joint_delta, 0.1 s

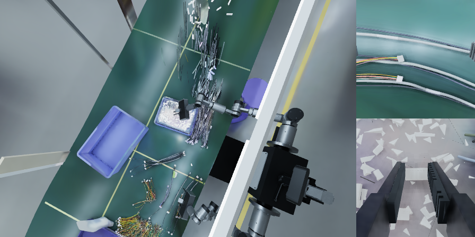R joints 158 -93 -88 -27 13 63 -28, 698 -184 63, 51 26 -82, 45 -89 -1, 19. L joints -110 -85 107 -132 -7 134 -23, 392 401 124, 28 2 -96, 2 -100 -1, 92. Camera 573 20 1331, 6 -13 -99, -92 -39 0

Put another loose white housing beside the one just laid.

R502499499481497518507481
